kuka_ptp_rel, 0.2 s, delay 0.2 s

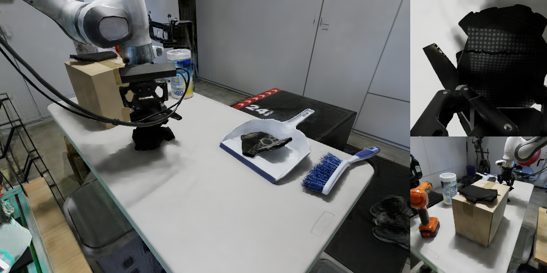R joints 18 -9 -16 -139 -2 131 -64, 472 16 106, 0 0 -100, -92 39 0, 71. Camera 165 -593 434, 57 62 -54, 73 -69 -3

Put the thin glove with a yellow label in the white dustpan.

PTP_REL {A1 -0.13, A2 0.03, A3 0.11, A4 0.01, A5 0.06, A6 0.02, A7 -0.06}
GRIP(30.6)
